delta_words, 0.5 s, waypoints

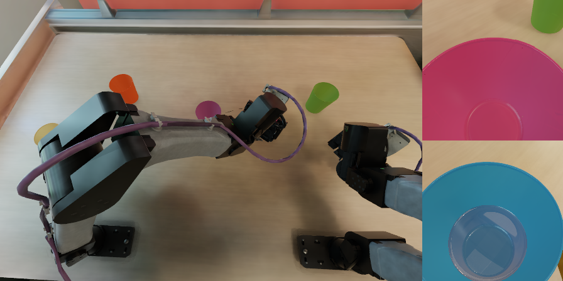R 415 495 185, 67 58 45, 57 -2 -82, 93. L 162 479 300, 53 56 64, 77 -1 -63, 68. Camera 549, -2 91 41, 100 2 0

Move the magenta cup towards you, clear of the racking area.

R right 12 down 7 away 12 tipaway 2 tipleft 1 L down 25 tipleft 1 close 3
